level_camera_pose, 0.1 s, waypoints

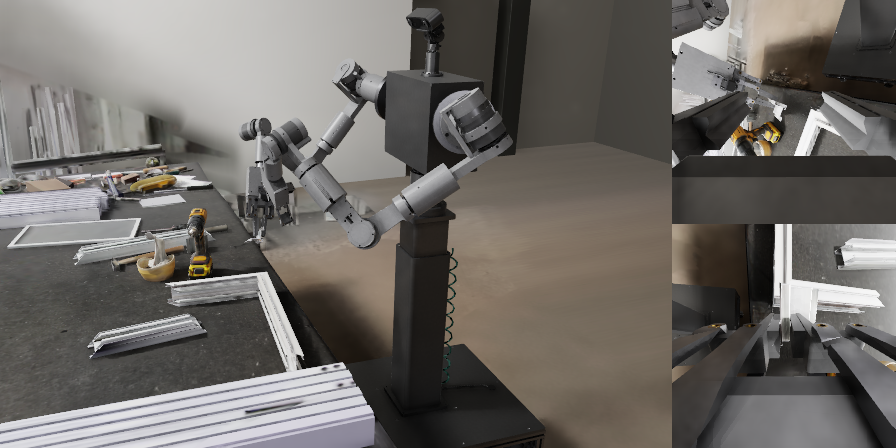R -242 696 1836, -2 87 -50, -94 -18 -28, 9. L -169 582 1704, -4 70 71, 45 65 -61, 74. Base. Camera 864, 0 34 94, 100 0 0
R439674709498587450406482472009 L458646676496570571545565439074 B500500500

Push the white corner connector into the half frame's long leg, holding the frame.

R454665700501578438402490486000 L458645676496570571546564439074
